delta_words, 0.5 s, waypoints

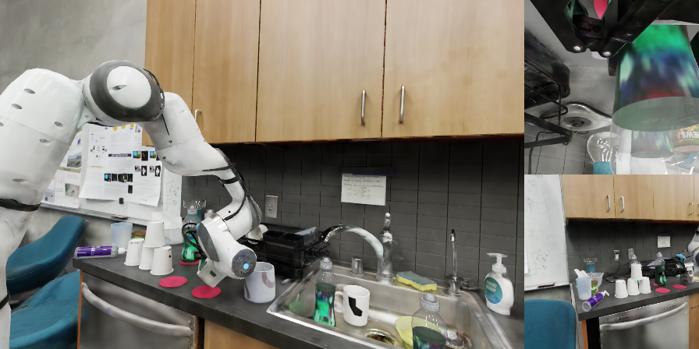R -183 282 920, -44 19 88, -90 0 -44, 62. Camera 499, 0 0 100, 100 -4 0

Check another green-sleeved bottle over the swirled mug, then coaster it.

R right 4 down 4 away 15 tipaway 1 ccw 1 tipleft 1 close 31
